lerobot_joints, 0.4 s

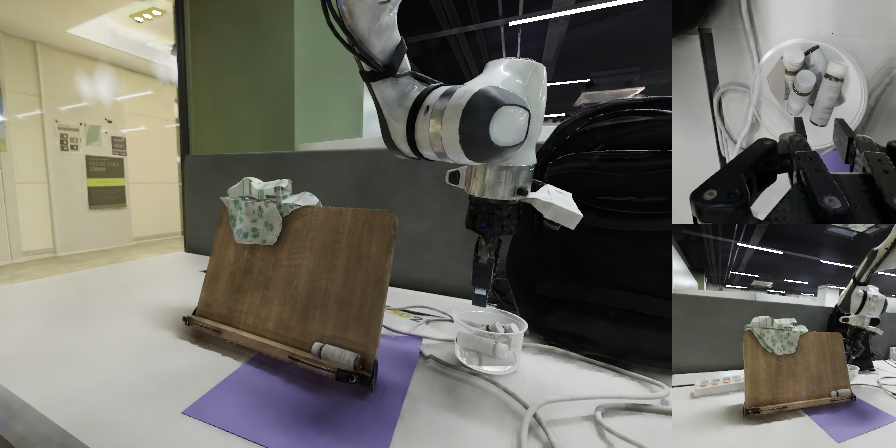R joints -34 42 9 -92 5 141 -120, 666 -302 120, 19 6 -98, -98 4 -19, 31. Camera 85 -328 298, 88 45 -12, 46 -89 2
{"j1.pos": -33.6, "j2.pos": 41.9, "j3.pos": 8.8, "j4.pos": -91.9, "j5.pos": 5.3, "j6.pos": 141.3, "j7.pos": -119.9, "grip.pos": 35}

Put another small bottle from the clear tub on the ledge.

{"j1.pos": -33.6, "j2.pos": 42.7, "j3.pos": 8.8, "j4.pos": -90.8, "j5.pos": 5.2, "j6.pos": 141.0, "j7.pos": -119.9, "grip.pos": 35}
